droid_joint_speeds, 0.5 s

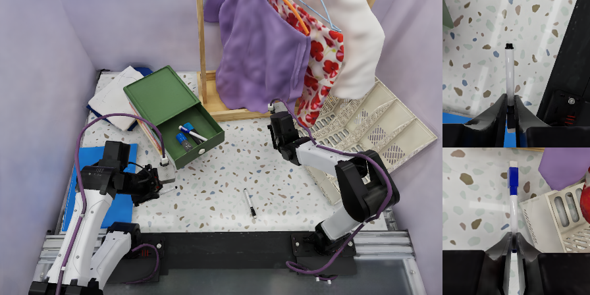R joints 24 92 46 2 23 3, 376 -204 68, 76 -9 -65, 9 -97 24, 8. L joints -6 47 46 -71 36 61, 132 214 153, 18 -60 -78, -95 -30 1, 9. Camera -157 31 973, 48 -1 -88, -1 -100 1

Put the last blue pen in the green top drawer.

[0.00, 0.01, 0.00, 0.00, 0.00, 0.01, 1.00, 0.00, 0.00, 0.00, 0.00, 0.00, 0.00, 1.00]
